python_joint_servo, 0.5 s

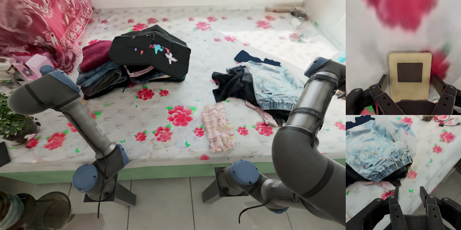R joints -131 -79 -98 -68 89 2, 297 -811 401, 31 -30 -90, -70 -72 0, 43. L joints -50 -129 -86 -56 90 -30, 613 708 5, 0 0 -100, 94 -35 0, 88. Camera -186 -26 992, 55 -2 -84, -4 -100 0
right.servo_j([-2.286, -1.385, -1.707, -1.182, 1.554, 0.039])
right.gripper.move(0.043)
left.servo_j([-0.873, -2.246, -1.494, -0.976, 1.575, -0.528])
left.gripper.move(0.088)

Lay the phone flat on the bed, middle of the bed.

left.servo_j([-0.873, -2.244, -1.493, -0.979, 1.575, -0.537])
left.gripper.move(0.060)
